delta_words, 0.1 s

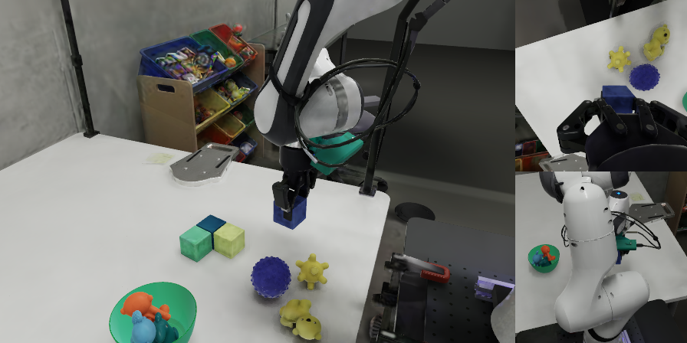R 81 492 707, 0 100 0, -62 0 -78, 49. Camera 644, 0 49 87, 100 0 0

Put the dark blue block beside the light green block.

R left 37 up 5 near 14 tipaway 0 close 40
